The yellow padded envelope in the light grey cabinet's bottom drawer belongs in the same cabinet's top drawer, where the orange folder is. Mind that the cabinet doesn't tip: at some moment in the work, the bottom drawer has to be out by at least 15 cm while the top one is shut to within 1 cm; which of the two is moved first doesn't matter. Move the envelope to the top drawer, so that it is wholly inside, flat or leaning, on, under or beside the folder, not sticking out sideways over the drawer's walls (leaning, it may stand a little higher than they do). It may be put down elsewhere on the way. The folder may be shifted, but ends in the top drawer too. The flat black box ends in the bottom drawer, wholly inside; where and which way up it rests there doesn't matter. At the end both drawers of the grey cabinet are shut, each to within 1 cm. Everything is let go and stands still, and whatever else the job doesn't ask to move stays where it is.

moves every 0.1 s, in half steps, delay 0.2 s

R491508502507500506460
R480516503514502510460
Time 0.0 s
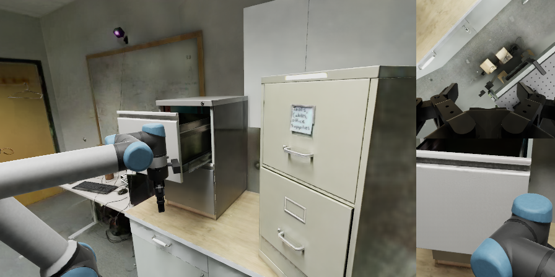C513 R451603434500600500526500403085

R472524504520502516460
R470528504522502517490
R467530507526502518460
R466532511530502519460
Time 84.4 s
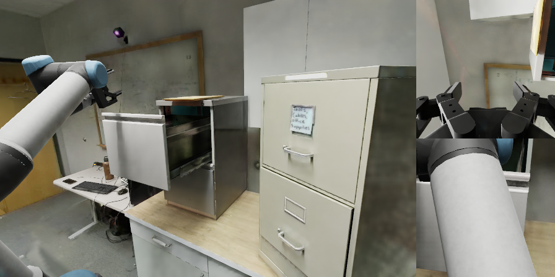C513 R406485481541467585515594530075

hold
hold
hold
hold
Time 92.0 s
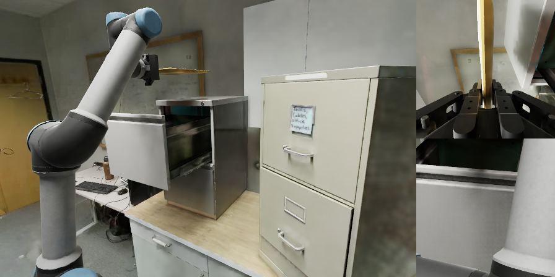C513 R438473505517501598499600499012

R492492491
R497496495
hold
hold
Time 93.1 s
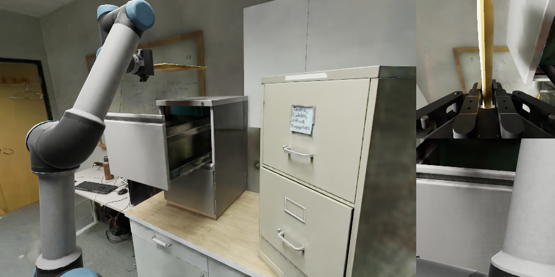C513 R436471502517501598499600499012

R477530470487500509490
R476532470487500509490
R476532470485500508490
R481528473488500507490
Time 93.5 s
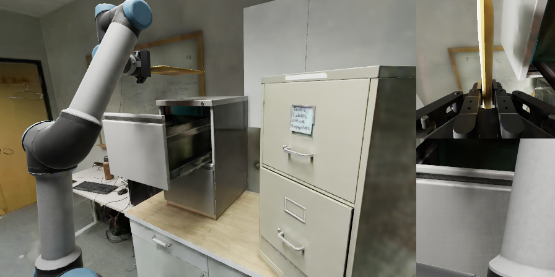C513 R433474499517506598496600495012

R481528473488500507490
R479530473487500509490
R477530472487500509490
R476532470485500508490
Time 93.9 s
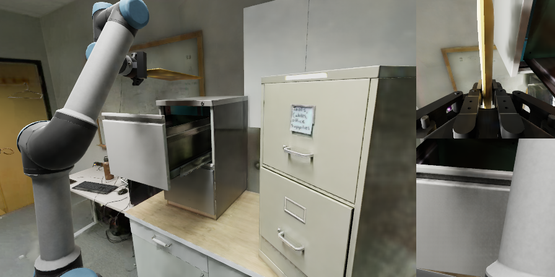C513 R431478495517512598493599489012

R476532470485500508490
R476534470485500508490
R476534470485500510490
R481530473487500509490
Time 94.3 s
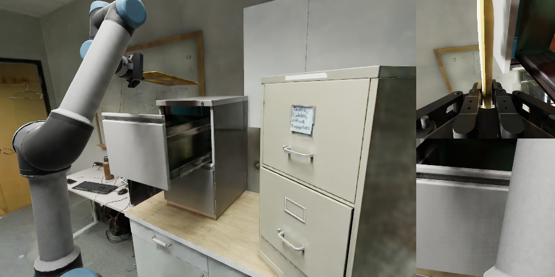C513 R428481492516518597490598484012

R480532475487500509490
R482534478485500508490
R482538478485500510490
R482540478483500509490
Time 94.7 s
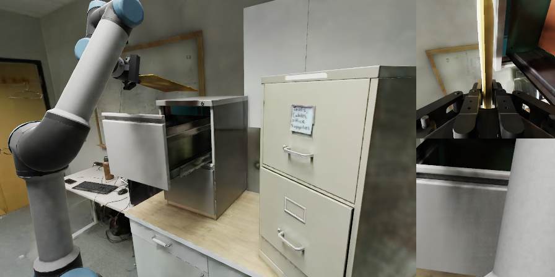C513 R425485488516524596486597478012

R480542477482500511490
R481538480485500510490
R487540488485500510490
R493542496483500509490
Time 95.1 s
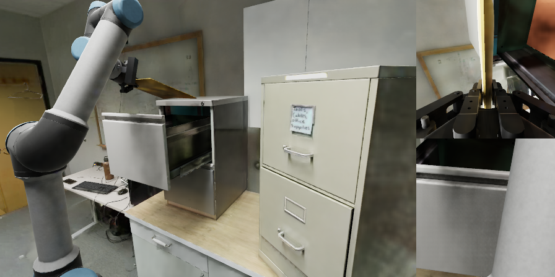C513 R423489486515530594482595473012

R497546503482500511490
R501550511480500511490
R503546511482500511490
R507544519485500510490
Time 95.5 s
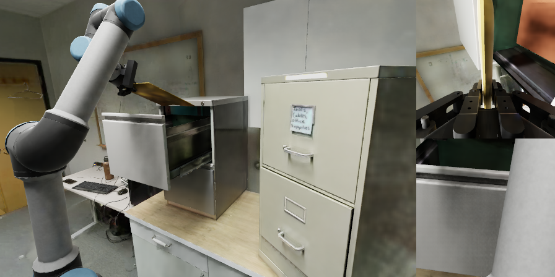C513 R422494485513537592478591466012

R512540524485498508490
R516538530488498507490
R518538532488498507490
R519538533488500507490
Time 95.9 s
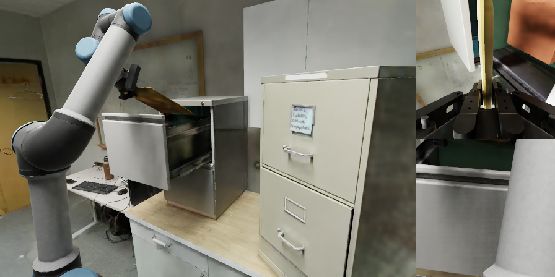C513 R423499487512544589474588460012

R519538533488500507490
R519536533489500507490
R519536535490500505490
R519536535492500506490
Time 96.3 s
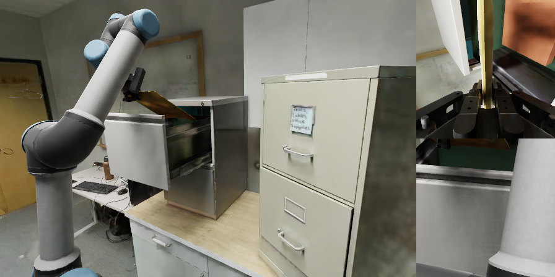C513 R425503490510548587472585456012

R519538535493500504490
R519538535493500504490
R521540535493500504490
R521540535493500504490
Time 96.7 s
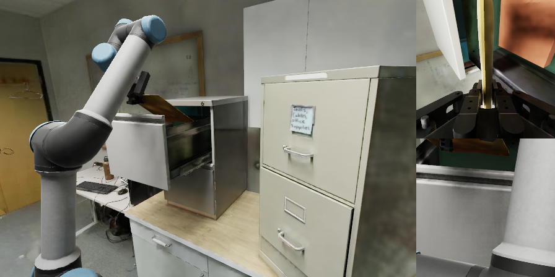C513 R428507494510551586470583454012

R521540535493500504490
R518534530493500504490
R517536528495500503490
R517536528
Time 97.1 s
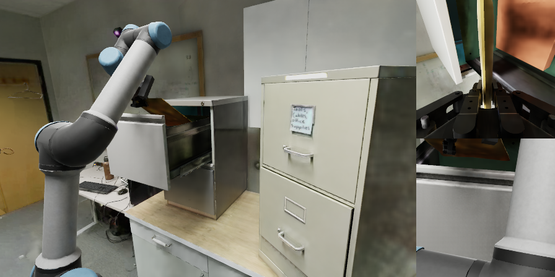C513 R430511498509553584469582451012

R516538530
R518542530498500501490
R518542530
R516542530
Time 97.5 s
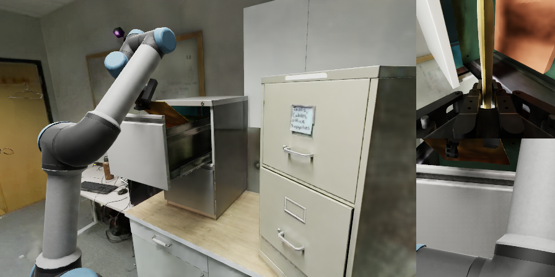C513 R432514501509554584468581451012

R516542530498498501490
R513536527
R513538527
R515538527
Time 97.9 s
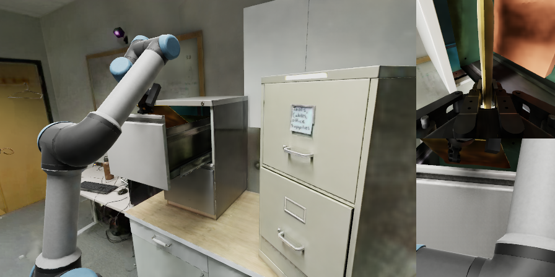C513 R434519504508555583468581450012

R514542529
R516544530
R516544530
R516546530
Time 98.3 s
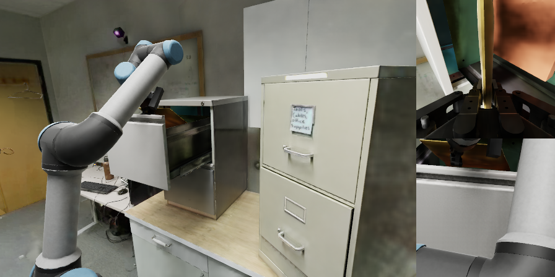C513 R436523506508555583468580450012

R518546530
R515540527
R514538529
R516538530
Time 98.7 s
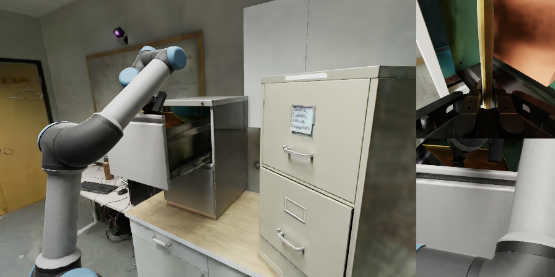C513 R438527510508555583468581450012

R518538532
R518540532
R519542535
R519542535
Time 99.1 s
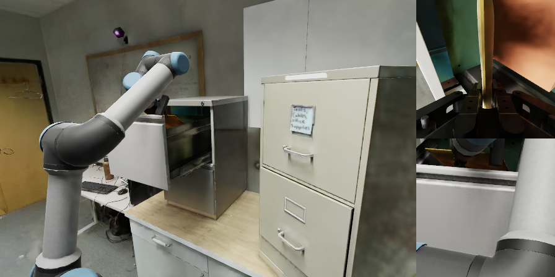C513 R440531513508555583468581450012

R519542535
R516536530
R512528522498500501540
R506522516498500501540
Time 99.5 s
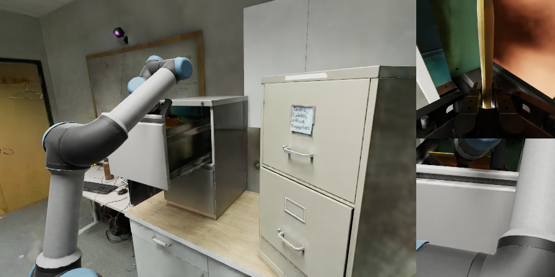C513 R442535516508555583468581450012

R503516511498500501540
R502512507498500501540
R500508506498500499540
R501506504500500500540
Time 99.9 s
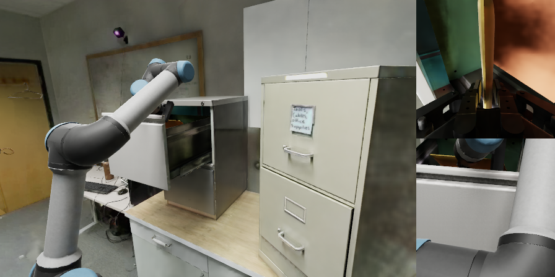C513 R443536518508555583468580449035

R499506504500500500535
R499504502500500500533
R499504502500500500528
R500502500500500500516
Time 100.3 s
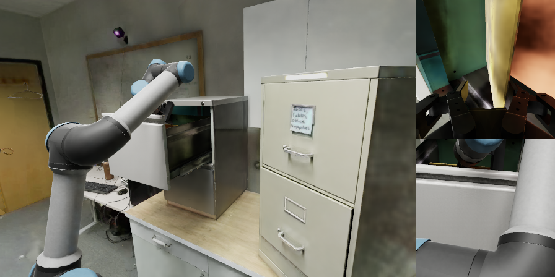C513 R443537518508556583468580449069

hold
hold
hold
hold
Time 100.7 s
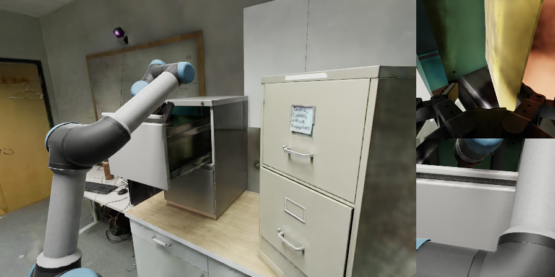C513 R443538518507556583468580449085

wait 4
R495508496498496508500
R491520495495490515500
R487532494491486522500
R487536496491486524500
R487542496488486526500
R485544495488486526500
R485548495486484527500
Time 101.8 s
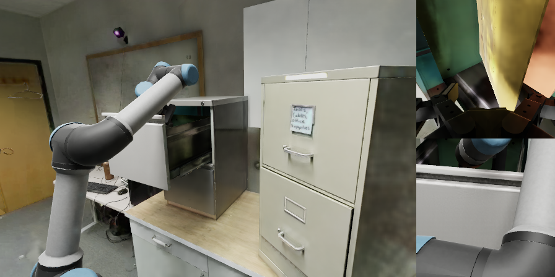C513 R441540517498558581464576445085

R487544496486486525500
R487546496487486523500
R487548494485488523500
R487550494483490522500
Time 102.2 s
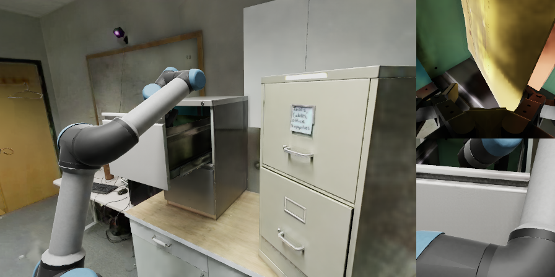C513 R439545517487561578460569439085

R489548495483490522500
R488550497484492520500
R488550497484494520500
R489552495482494520500
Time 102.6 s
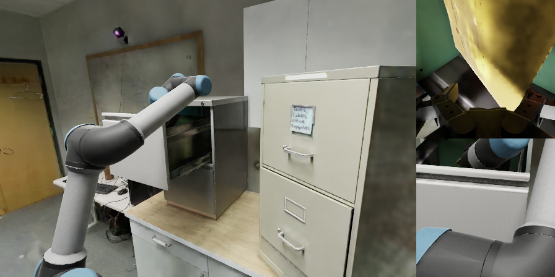C513 R437550516478565573457561433085

R489550495482496518500
R488550492482496518500
R487550488481496515500
R489546488483498514500
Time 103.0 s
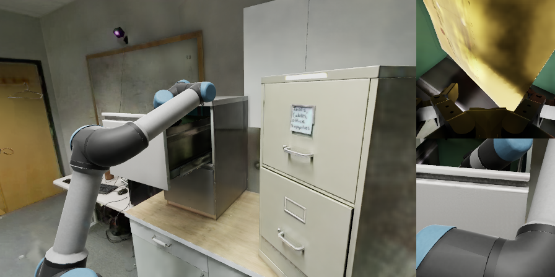C513 R436556515472568568455553429085

R487540480484498512500
R487534473484498512500
R485526466486500511500
R482520461487500509500
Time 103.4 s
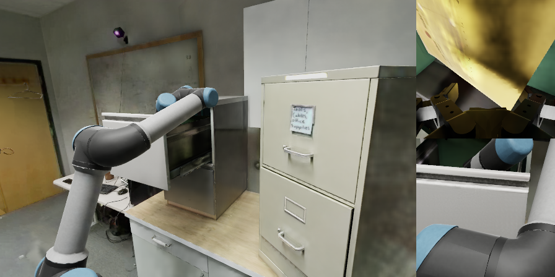C513 R434561513467570563453546425085

R490468476501502496500
R500420492513504483500
R506378502524506474500
R507350506533510466500
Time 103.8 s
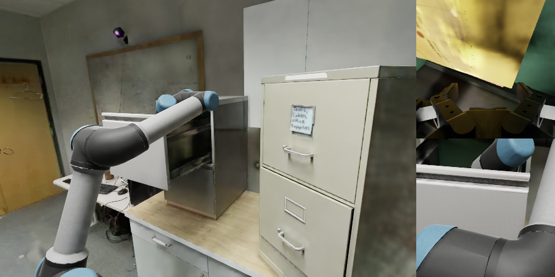C513 R433561510467572561452543424085

R501336498536512463500
R493330489539514459500
R489328482538518457500
R484326476536520454500
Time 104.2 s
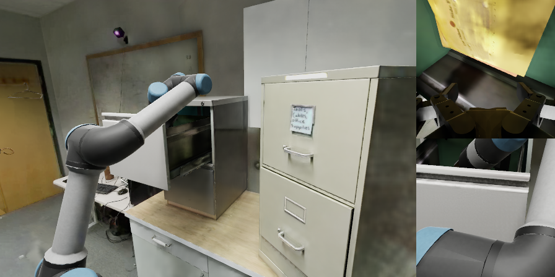C513 R434543510479567572456559432085

R483326472535522452500
R482326470532522449500
R486366477524518461500
R489408482516512474500
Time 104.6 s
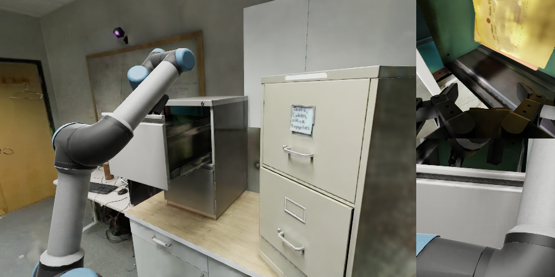C513 R432523508497557582464576446085

R493446489508508486500
R495474494504504493500
R498490499
hold
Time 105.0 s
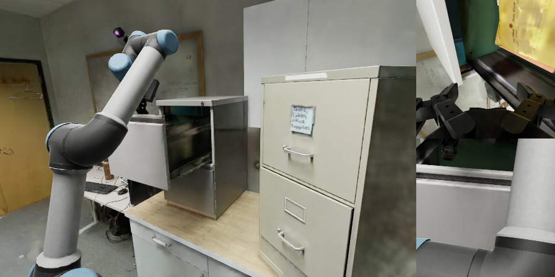C513 R431512505508552585470583453085

hold
hold
hold
hold
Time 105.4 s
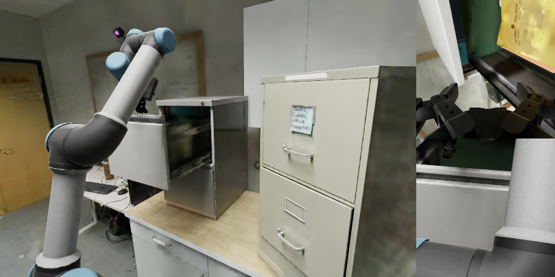C513 R431511505509551585470583453085

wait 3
R482472468505506489460
R465442435510512480460
R447420405513518469460
R434406385515522463490
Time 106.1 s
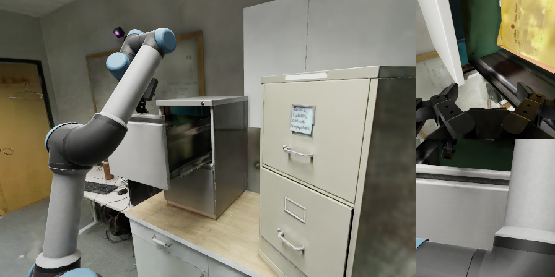C513 R430510504510550586471584454085

R440426393512522466460
R449448410510520474460
R460470425508516481460
R468484440506514485460
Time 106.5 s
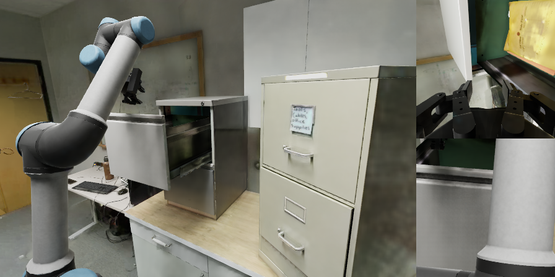C513 R423501492524544587480590461045

R470492445505512489463
R474496453505512491477
R475504457504512493491
R476512460504510493495
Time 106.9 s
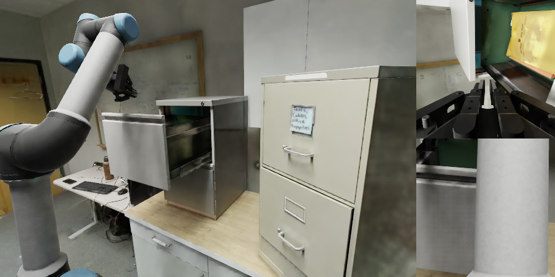C513 R419499486532540586483592464005

R478520462504510495500
R478524462504510495500
R477526464503510497500
R477528464503510497499
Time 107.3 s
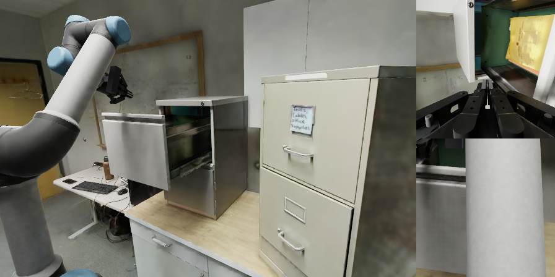C513 R417501481536538585484592465001

R479528465503510497499
R479530465503510497499
R481530467503510497499
R481532467503510497499
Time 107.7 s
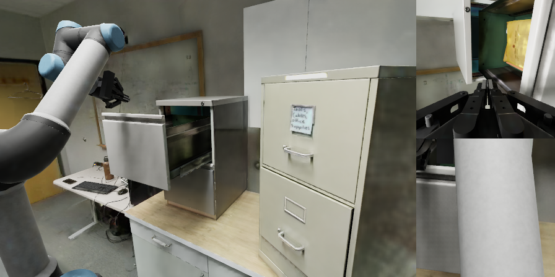C513 R414505478540537584484593467001

R481534467502510499499
R481534467502510499499
R482534470504510499499
R482534470504508499499
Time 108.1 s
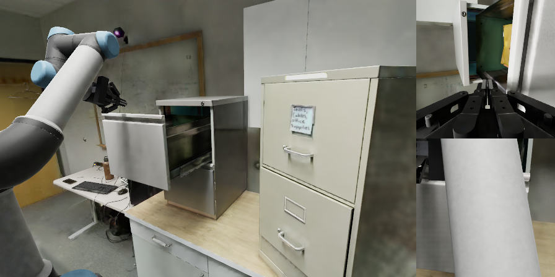C513 R412509474544536582483593468001

R483532472504508499499
R487534475502506499499
R488538478502506499499
R491540481502506499499
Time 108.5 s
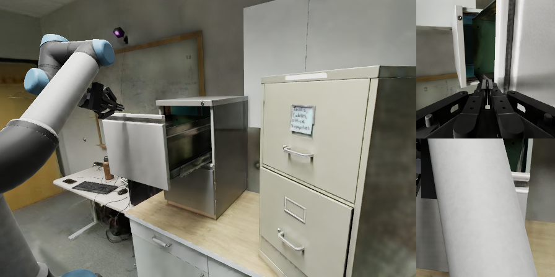C513 R410514471547535581483594470001

R492542483
R492544483
R492544485502504499499
R492544485
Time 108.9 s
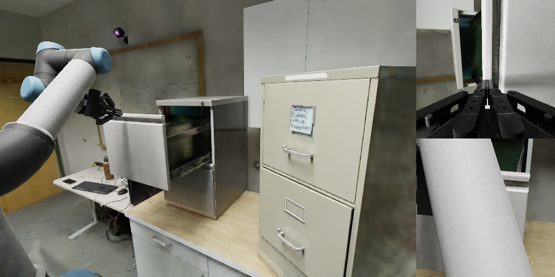C513 R409519470549534580483594471001

R493536488
R500534494
R504534501
R508536507
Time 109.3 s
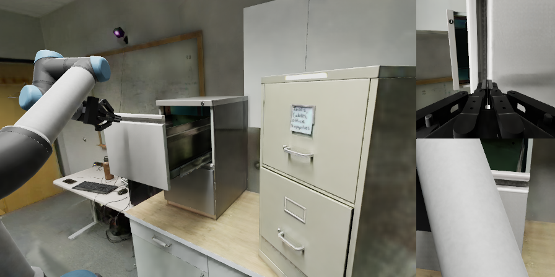C513 R408524469550533580483594472001

R511538512
R513540514
R513542514
R511532512
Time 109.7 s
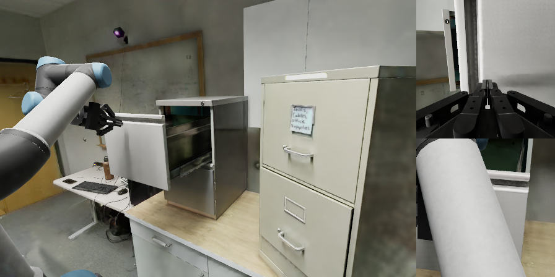C513 R408529470550533580483594472001

R514522517
R518514522
R523508530
R525506535
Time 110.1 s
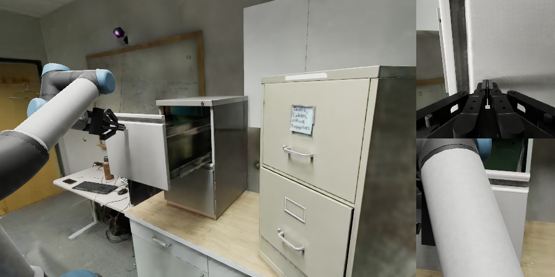C513 R410533472550533580483594472001

R528504540
R527504541
R529502542
R523502534
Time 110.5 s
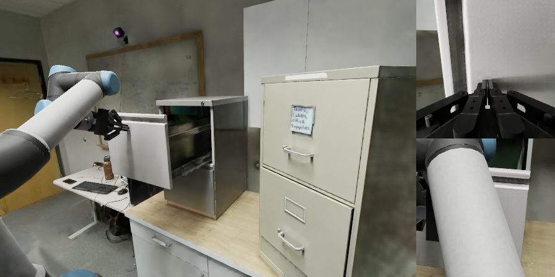C513 R413534476550533580483594472001

R523500534
R525498535
R527498537
R528498540
